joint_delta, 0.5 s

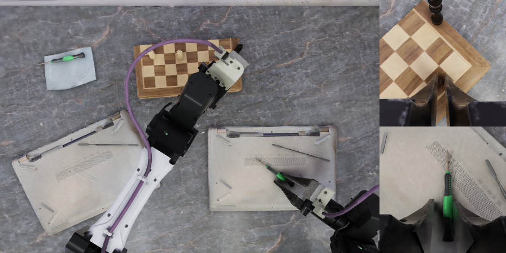R joints -15 85 25 9 -59 -44, 292 -242 38, 53 75 -40, 81 -59 -5, 26. L joints -32 147 130 -17 6 5, 560 -67 69, 63 -52 -58, -64 -77 0, 8. Camera 457 5 739, -3 0 -100, 0 -100 0

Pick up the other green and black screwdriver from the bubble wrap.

R499446541444487507499 L537451496412469332499
